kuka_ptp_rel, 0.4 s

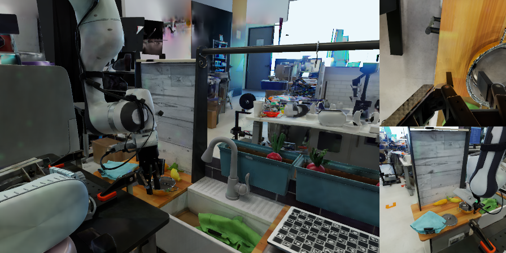R joints 10 52 -10 -123 -12 174 96, 509 -24 31, 1 -15 -99, 99 15 -2, 35. Camera 23 -598 459, 74 62 -26, 64 -77 0

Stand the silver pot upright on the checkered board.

PTP_REL {A1 0.00, A2 0.17, A3 -0.04, A4 0.09, A5 0.19, A6 0.13, A7 -0.19}
GRIP(34.0)
